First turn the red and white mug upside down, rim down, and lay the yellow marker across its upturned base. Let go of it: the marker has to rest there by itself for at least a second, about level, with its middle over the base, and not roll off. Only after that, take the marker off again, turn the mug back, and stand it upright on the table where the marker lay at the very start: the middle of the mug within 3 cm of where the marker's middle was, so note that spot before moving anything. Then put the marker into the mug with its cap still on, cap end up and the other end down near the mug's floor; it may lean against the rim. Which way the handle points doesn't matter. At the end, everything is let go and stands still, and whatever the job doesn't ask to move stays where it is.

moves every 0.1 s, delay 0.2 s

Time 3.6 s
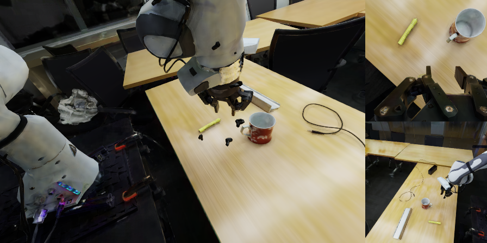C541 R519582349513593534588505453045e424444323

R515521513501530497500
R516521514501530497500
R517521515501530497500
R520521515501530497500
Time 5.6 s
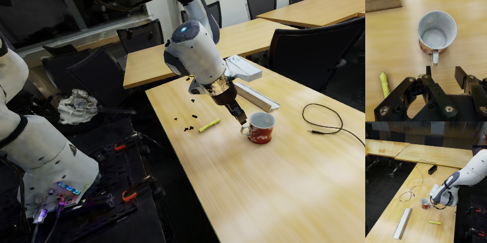C541 R533603361542590510526499403045e451463335

R505498501
R504499501
R503500500
hold
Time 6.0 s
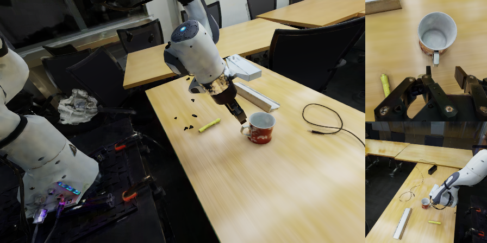C541 R534603362542590510524500403045e452463334

Re499500504
Re498499505
hold
R497500499
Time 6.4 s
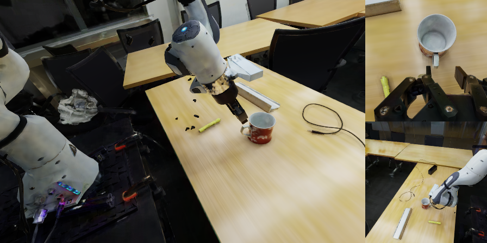C541 R535603362543590510523500403045e452463334

R496500499
R496499500
R496499500
R497498500
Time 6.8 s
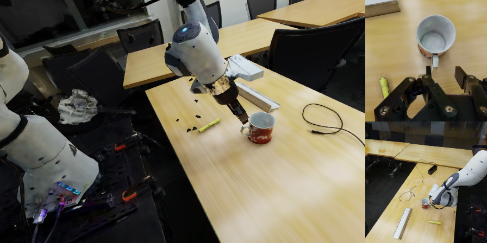C541 R535603362543590510523499403045e452464335

R498497500
R499497500
R500496500
R500497500
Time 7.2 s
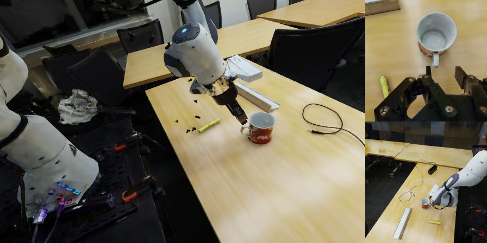C541 R534604362543590510523499403045e452464335

R500498500
hold
hold
hold
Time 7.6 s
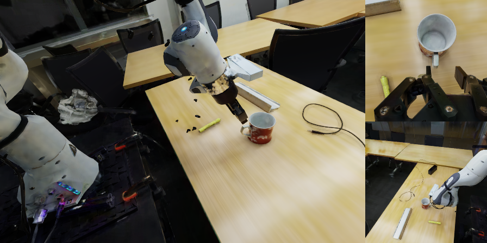C541 R535603362543590510523500403045e451463335

hold
R502511502500500501489
R503521504500500501489
R507534505500501501492
R509542505
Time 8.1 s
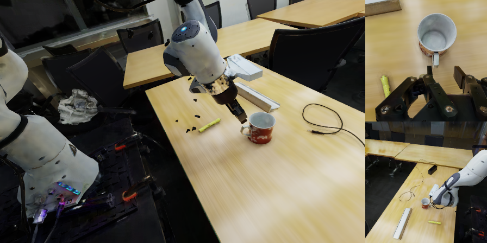C541 R534603362543590510524500403042e451463335

R512544503499503500500
R514536503499503499500
R517530504500503498500
R518524504500503498500
